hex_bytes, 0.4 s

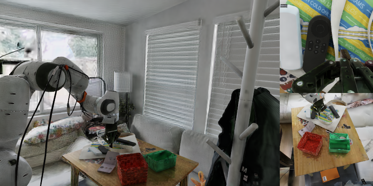R -157 491 1056, -1 100 0, 75 1 67, 1. Camera 519, 1 14 99, 100 -4 0

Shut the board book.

80680A796800800800FF0
